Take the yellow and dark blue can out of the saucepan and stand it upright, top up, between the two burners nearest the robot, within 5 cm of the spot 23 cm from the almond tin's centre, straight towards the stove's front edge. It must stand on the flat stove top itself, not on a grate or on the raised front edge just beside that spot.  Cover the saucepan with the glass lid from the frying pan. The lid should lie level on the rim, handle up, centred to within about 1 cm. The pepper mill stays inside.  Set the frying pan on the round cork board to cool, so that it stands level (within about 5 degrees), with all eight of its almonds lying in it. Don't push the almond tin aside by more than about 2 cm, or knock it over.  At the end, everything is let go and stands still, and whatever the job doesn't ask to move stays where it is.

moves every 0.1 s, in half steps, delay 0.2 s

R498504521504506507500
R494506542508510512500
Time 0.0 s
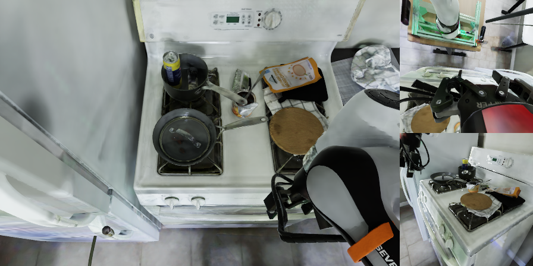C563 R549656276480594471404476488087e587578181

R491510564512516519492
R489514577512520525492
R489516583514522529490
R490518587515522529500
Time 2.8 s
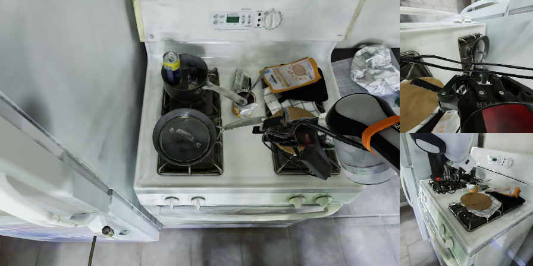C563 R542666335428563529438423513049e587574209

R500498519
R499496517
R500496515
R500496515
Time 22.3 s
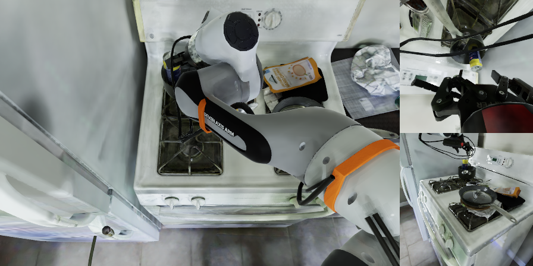C563 R489648391467578554412495453084e562589251

R481514519493502492500
R483516518493502492500
R484516516493502492500
R484516516494502494500
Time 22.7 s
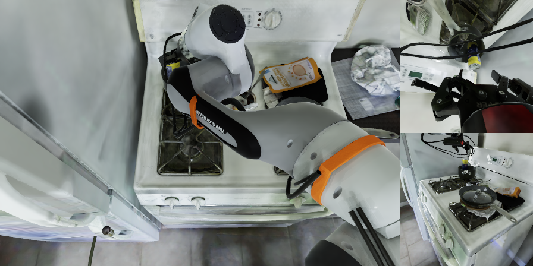C563 R485648393469579553412498452084e560592254

R487516512494504494500
R494516508494504495500
R497516505494504495500
R501516504492504496500
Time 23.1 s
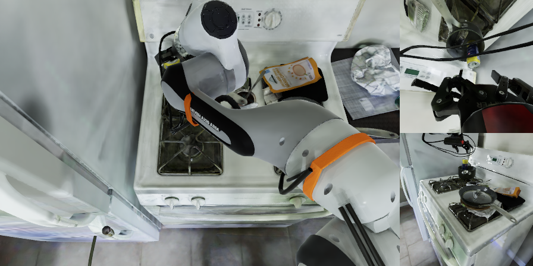C563 R482648394470579553413500451084e558594256

R503516501492506496500
R504516501492506496500
R503514501495504497500
R500510500
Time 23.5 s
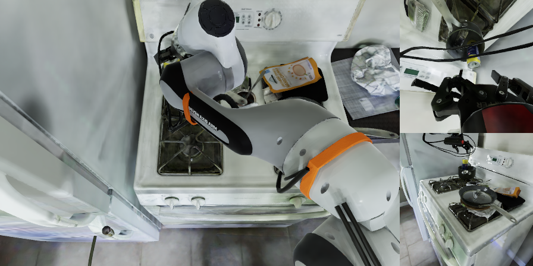C563 R483649394471580552412500452084e557595257

R500506500
hold
hold
hold
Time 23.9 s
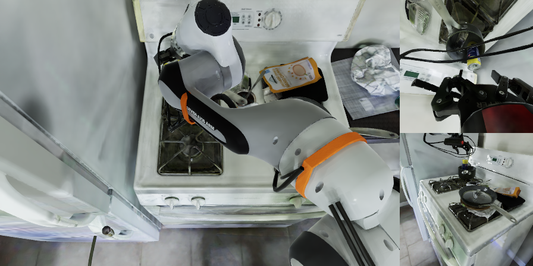C563 R482650395472581551412500453084e557596258

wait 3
R496520508
R491540518497500499500
R486560528
R481570538
R476570543
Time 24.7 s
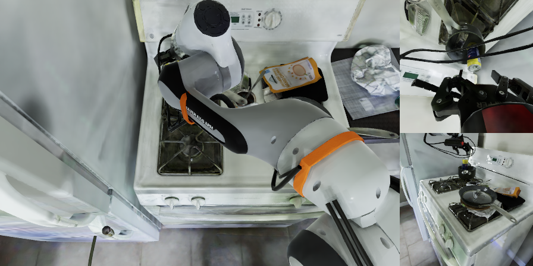C563 R482654395473582550412500453084e556598259

R475562548
R477548545
R478538543
R482522537
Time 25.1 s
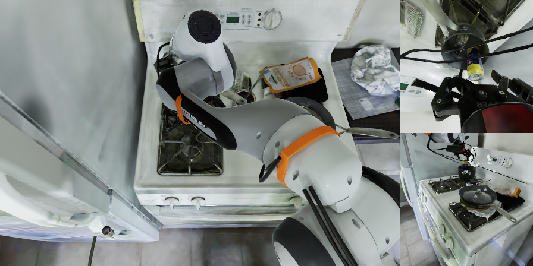C563 R480665399474583548412500453084e553603264

R486512530
R489504525
R493500519
R494498514505500503494
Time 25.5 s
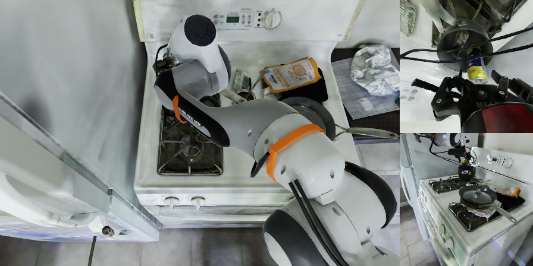C563 R478668403474583549412500453084e551608267

R495498512505500503494
R495498512503500501491
R497500511503500501495
R497500509503500501492
